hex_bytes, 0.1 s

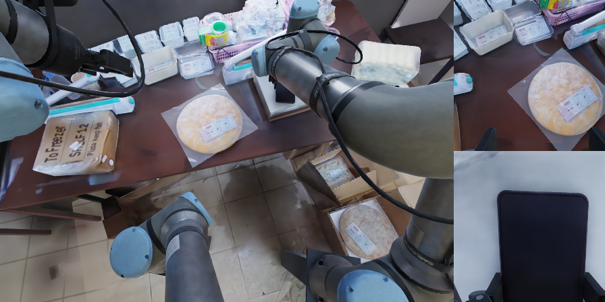R 180 677 571, 1 100 0, 100 -1 -9, 76. L -288 326 346, 8 87 49, 99 -1 -15, 88. Camera 759, -8 92 39, 100 9 0

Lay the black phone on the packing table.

7FE8157B180080080096B800800800800800800000
